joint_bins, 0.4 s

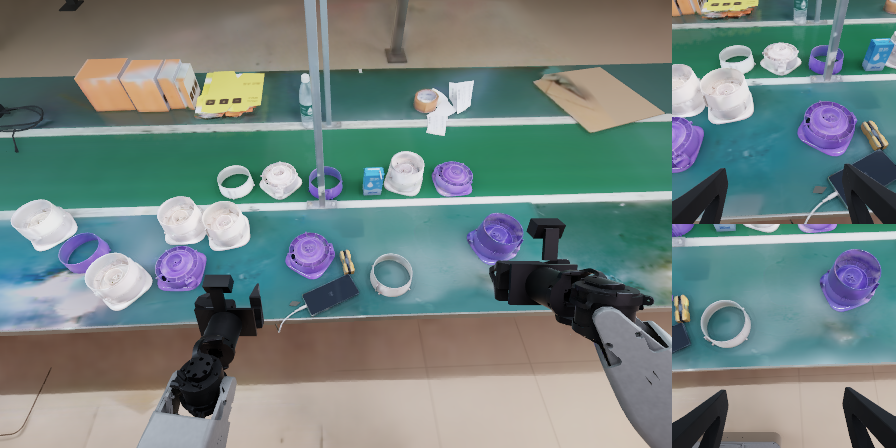R joints 15 -39 6 135 -80 -54 -59, 442 -261 388, 65 0 -76, 0 -100 0, 71. L joints -32 13 1 -125 14 28 -8, 439 261 310, 91 0 -42, 0 -100 0, 71. Torso joints -88. Base. Head 0 55. Camera 162 61 937, 58 1 -82, 0 -100 0

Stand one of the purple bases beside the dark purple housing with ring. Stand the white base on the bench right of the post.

128 128 128 128 128 128 128 204 128 128 128 128 128 128 128 205 128 143 127 128 128 128
